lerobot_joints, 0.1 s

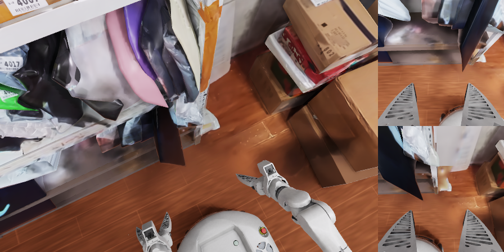R joints -67 0 0 -102 0 -55 -1, 456 -230 -193, 51 -1 -86, -1 -100 1, 119. L joints 68 0 1 -103 0 54 1, 443 234 -201, 50 2 -87, 0 -100 -2, 119. Base. Camera 420 82 900, 29 -14 -95, -43 -90 0
{"right_j1.pos": -66.8, "right_j2.pos": 0.4, "right_j3.pos": -0.1, "right_j4.pos": -102.4, "right_j5.pos": -0.1, "right_j6.pos": -55.1, "right_j7.pos": -1.0, "right_grip.pos": 99, "left_j1.pos": 68.3, "left_j2.pos": 0.3, "left_j3.pos": 0.6, "left_j4.pos": -102.6, "left_j5.pos": 0.2, "left_j6.pos": 54.5, "left_j7.pos": 1.1, "left_grip.pos": 99, "forward.pos": 0.0, "left.pos": 0.0, "turn_left.pos": 0.0}

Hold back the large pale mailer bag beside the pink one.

{"right_j1.pos": -66.8, "right_j2.pos": 0.4, "right_j3.pos": -0.1, "right_j4.pos": -102.4, "right_j5.pos": -0.1, "right_j6.pos": -55.1, "right_j7.pos": -1.0, "right_grip.pos": 99, "left_j1.pos": 68.3, "left_j2.pos": 0.3, "left_j3.pos": 0.6, "left_j4.pos": -102.5, "left_j5.pos": 0.2, "left_j6.pos": 54.5, "left_j7.pos": 1.1, "left_grip.pos": 99, "forward.pos": 9.7, "left.pos": -1.3, "turn_left.pos": 0.1}
